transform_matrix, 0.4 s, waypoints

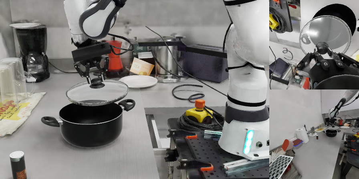R 472 -296 212, -17 -22 -96, 97 12 -21, 45. Camera 392 891 577, -5 -95 -32, -100 6 0
matrix: -0.165 0.971 -0.174 0.472 0.967 0.124 -0.222 -0.296 -0.194 -0.205 -0.959 0.212; gripper: 0.045

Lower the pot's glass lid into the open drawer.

matrix: -0.138 0.978 -0.158 0.459 0.964 0.095 -0.250 -0.308 -0.229 -0.187 -0.955 0.235; gripper: 0.005
